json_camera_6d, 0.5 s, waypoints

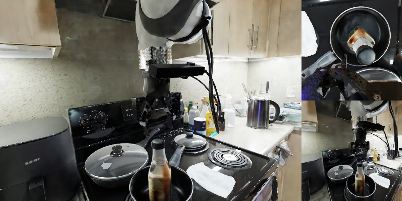R 24 83 416, 6 99 15, -87 13 -48, 75. Camera 409, -6 -98 -17
{"arm": {"position": [0.024, 0.083, 0.416], "rotation": [0.495, 0.104, -0.863, -0.866, 0.131, -0.482], "gripper": 0.075}}

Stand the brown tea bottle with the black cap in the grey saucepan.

{"arm": {"position": [0.037, 0.027, 0.390], "rotation": [0.495, 0.109, -0.862, -0.867, 0.129, -0.482], "gripper": 0.075}}
